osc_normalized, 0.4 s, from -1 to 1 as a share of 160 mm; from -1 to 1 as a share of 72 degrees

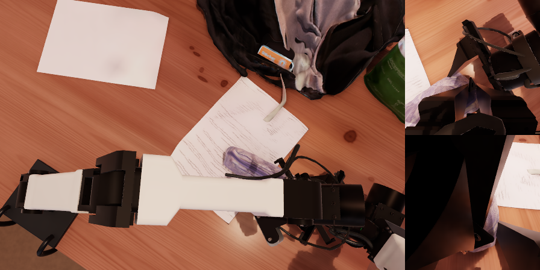R 284 -141 30, 4 83 -56, 100 -5 -1, 54. L 280 -164 78, 25 -24 -94, -53 -85 7, 11. Camera 144 7 752, 20 11 -97, 52 -85 1

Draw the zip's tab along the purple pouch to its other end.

[0.002, -0.002, 0.000, -0.002, 0.002, -0.001, -0.89, -0.054, 0.148, 0.280, 0.010, 0.003, 0.002, 0.52]
